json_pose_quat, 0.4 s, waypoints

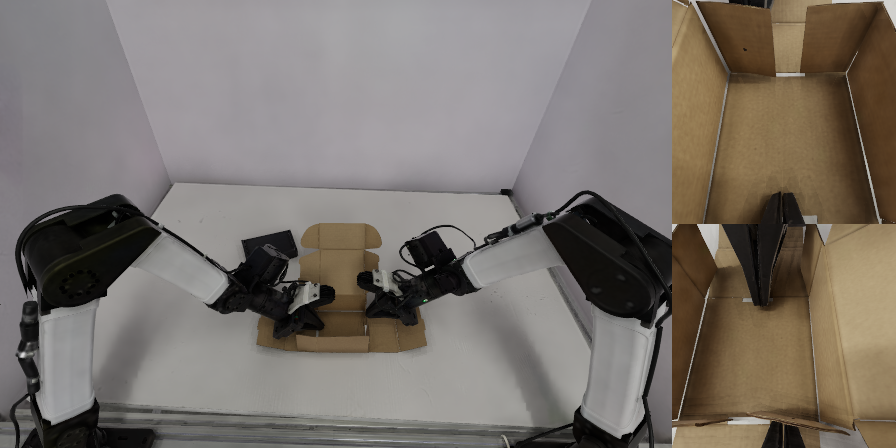R 274 -74 33, -2 76 -65, 100 2 -1, 0. L 251 40 15, 3 -77 -64, -100 -3 -1, 0. Camera -172 1 675, 75 1 -66, 2 -100 1
{"right": {"position": [0.274, -0.074, 0.033], "rotation": [0.301, -0.637, -0.647, -0.292], "gripper": 0.000}, "left": {"position": [0.251, 0.040, 0.015], "rotation": [0.292, 0.650, -0.631, 0.306], "gripper": 0.000}}

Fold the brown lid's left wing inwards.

{"right": {"position": [0.269, -0.079, 0.033], "rotation": [0.304, -0.639, -0.645, -0.289]}, "left": {"position": [0.250, 0.043, 0.013], "rotation": [0.289, 0.657, -0.630, 0.297]}}
